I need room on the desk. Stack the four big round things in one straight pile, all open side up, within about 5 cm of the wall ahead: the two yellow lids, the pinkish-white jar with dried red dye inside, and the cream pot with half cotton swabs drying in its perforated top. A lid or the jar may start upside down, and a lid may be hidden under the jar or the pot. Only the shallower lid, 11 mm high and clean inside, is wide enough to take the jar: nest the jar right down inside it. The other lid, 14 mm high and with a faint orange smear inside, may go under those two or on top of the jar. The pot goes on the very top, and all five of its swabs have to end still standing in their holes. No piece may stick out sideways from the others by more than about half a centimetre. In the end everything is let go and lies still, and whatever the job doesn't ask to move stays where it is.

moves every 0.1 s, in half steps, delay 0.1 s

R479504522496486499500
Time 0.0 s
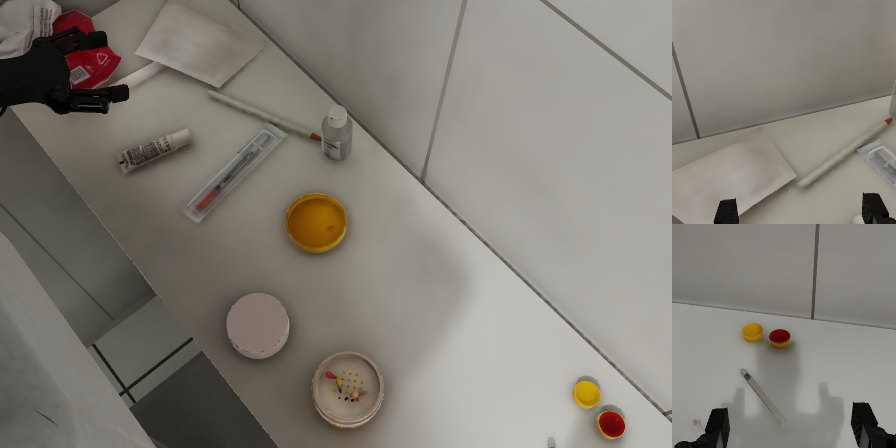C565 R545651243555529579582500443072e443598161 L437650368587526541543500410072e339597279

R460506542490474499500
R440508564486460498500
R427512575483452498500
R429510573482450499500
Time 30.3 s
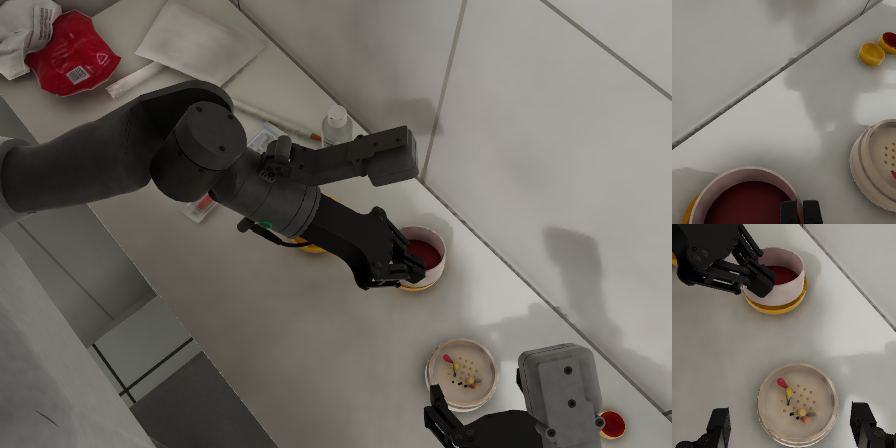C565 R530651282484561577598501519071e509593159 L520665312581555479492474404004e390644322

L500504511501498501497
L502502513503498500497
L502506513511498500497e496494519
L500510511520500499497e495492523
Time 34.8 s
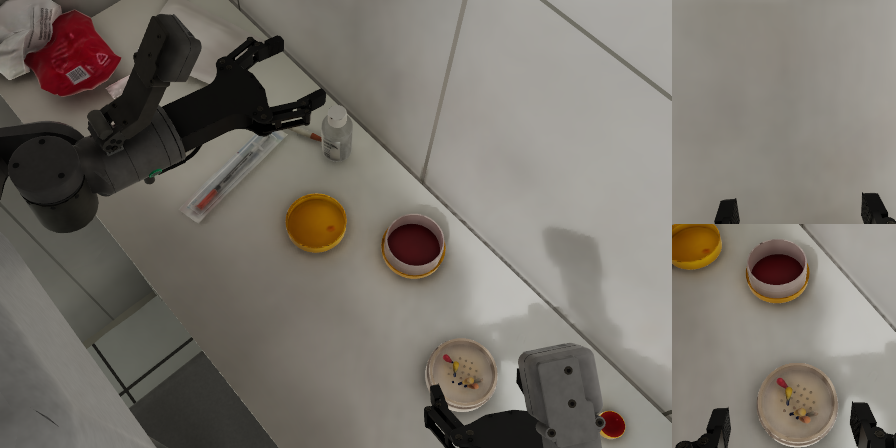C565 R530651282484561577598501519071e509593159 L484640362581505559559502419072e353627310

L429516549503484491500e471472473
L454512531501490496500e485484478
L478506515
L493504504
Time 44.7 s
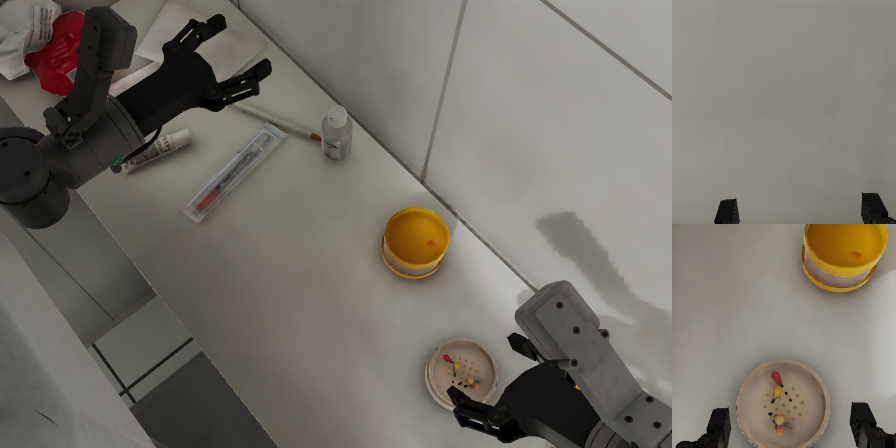C565 R534659285454571554576500565071e531596179 L473642369576500566566500424072e348621306

R508500491
hold
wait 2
R496516507
R492534512
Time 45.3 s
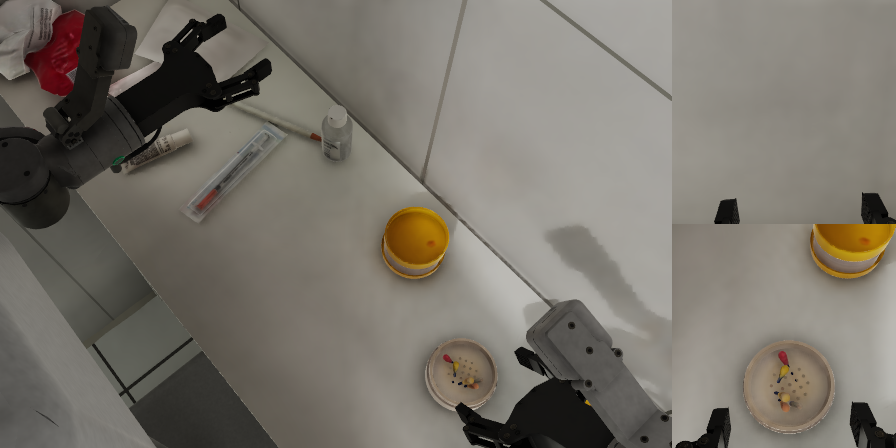C565 R535659284454571554576500565071e531595178 L473642369576500566566500424072e348621306

R483540515
R482538516
R484530518
R482522516
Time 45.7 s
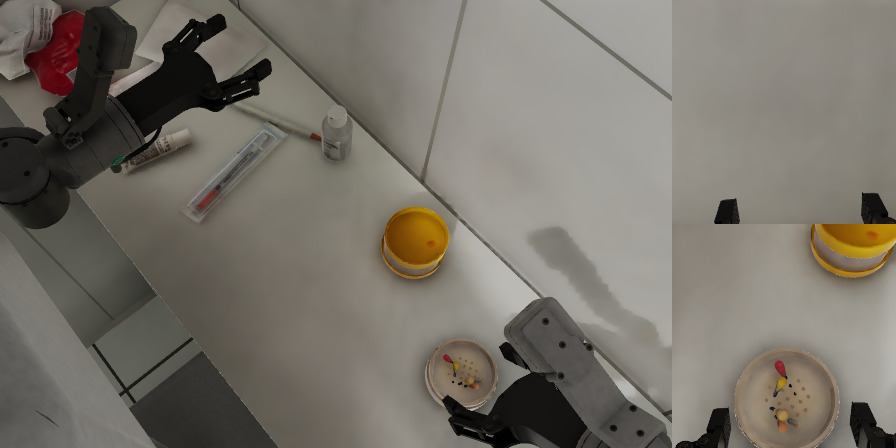C565 R532666287454571554576499565071e531599180 L473642369576500566566500424072e348621306

R486512515
R488508510
R492504509
R495502506
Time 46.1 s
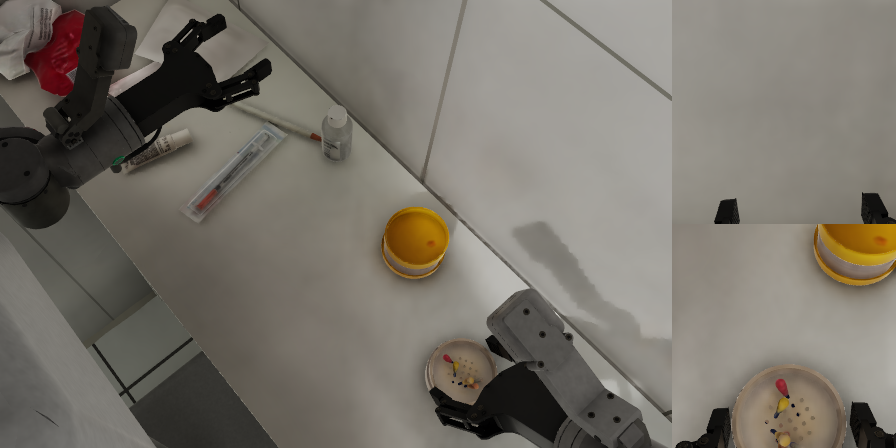C565 R530669289454571554576500565071e531602182 L473642369576500566566500424072e348621306

hold
Re507490501
R499500501500500500487e507490501
R501498499500498500487
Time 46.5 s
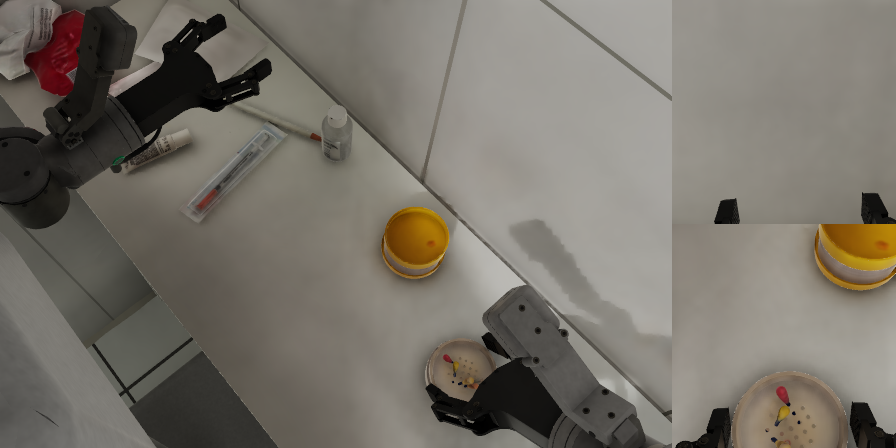C565 R529669290454571554576500565068e532601182 L473642369576500566566500424072e348621306

R500498500500500500491
R500500500500500500492
R500500500500500500492
R499492499
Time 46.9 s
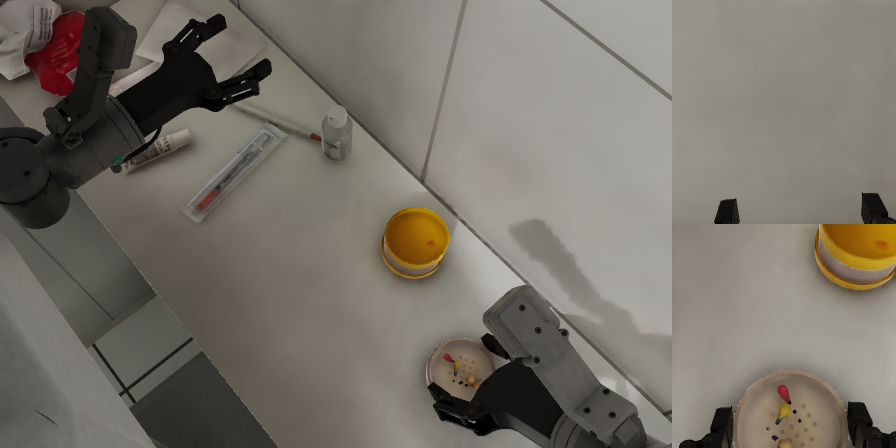C565 R529669290454571554575500566067e532601182 L473642369576500566566500424072e348621306

R500484500
R500466500
R501450501
R501466501
